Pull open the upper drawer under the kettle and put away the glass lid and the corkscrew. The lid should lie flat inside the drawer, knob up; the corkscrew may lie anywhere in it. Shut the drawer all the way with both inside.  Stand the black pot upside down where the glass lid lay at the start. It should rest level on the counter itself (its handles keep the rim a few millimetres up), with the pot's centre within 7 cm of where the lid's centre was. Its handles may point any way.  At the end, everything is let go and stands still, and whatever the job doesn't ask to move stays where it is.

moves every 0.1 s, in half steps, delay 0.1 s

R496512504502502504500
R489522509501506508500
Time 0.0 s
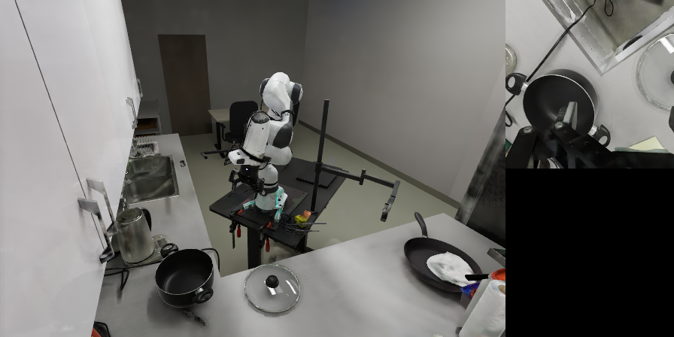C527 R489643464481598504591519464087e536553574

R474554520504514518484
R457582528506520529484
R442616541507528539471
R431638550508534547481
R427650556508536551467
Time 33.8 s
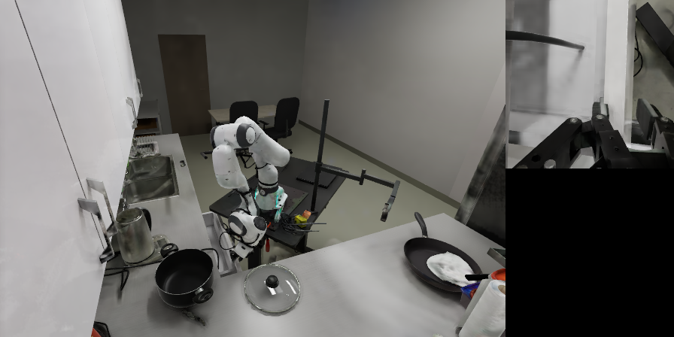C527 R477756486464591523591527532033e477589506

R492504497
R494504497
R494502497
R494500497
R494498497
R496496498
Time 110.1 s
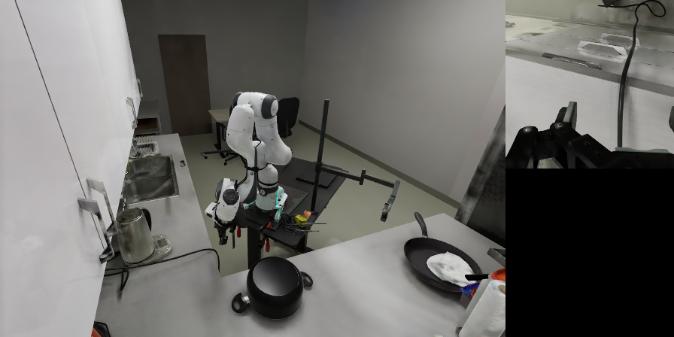C527 R456714485475590535533542415088e502560526

R535494515501498494500
R523492510
R512492505
R504494502
hold
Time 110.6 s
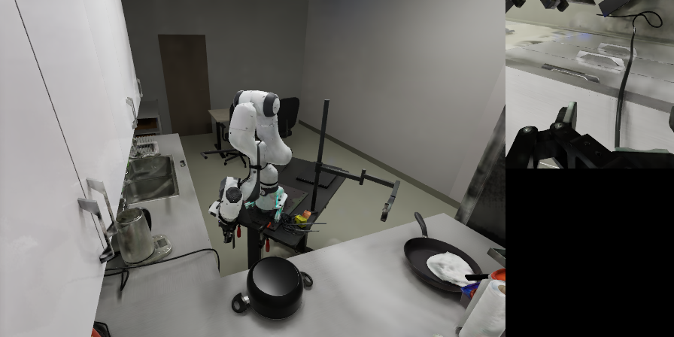C527 R461713487478591535535541416088e503559528

R496502500
R496504500
R496504500
R496504500
R496504498
R496504498
R496504498
R496504498
R496504498
R496504498
R496504498
R496502498
R494502497
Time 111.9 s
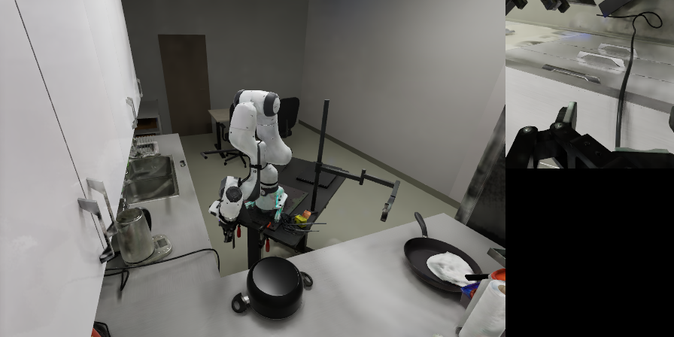C527 R461713487478591535535541416088e504558529

R496500498
hold
hold
hold
hold
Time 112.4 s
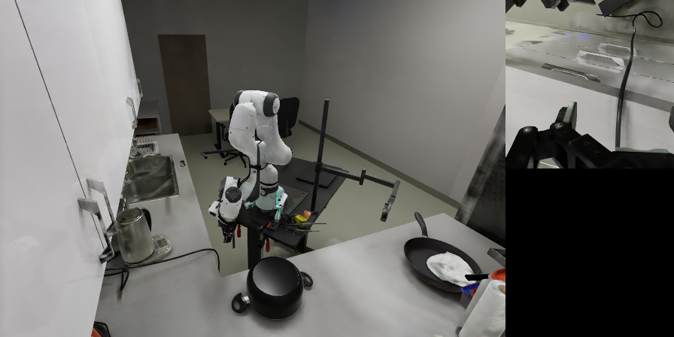C527 R461713487478591535535541416088e503558528

done
